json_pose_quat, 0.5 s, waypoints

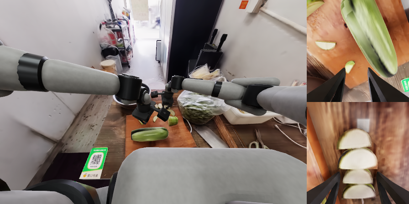R 509 -11 14, 0 17 -99, 100 0 0, 57. L 323 101 114, 1 -2 -100, -91 41 -1, 37. Base. Camera 63 61 500, 70 1 -71, 1 -100 0
{"right": {"position": [0.509, -0.011, 0.014], "rotation": [0.058, -0.705, -0.705, -0.060], "gripper": 0.057}, "left": {"position": [0.323, 0.101, 0.114], "rotation": [0.001, 0.544, -0.839, 0.009], "gripper": 0.037}, "base": [0.000, 0.000, 0.000]}

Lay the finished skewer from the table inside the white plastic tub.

{"right": {"rotation": [0.058, -0.704, -0.705, -0.061], "gripper": 0.044}, "left": {"position": [0.366, 0.134, 0.097], "rotation": [-0.002, 0.341, -0.940, 0.005], "gripper": 0.038}}
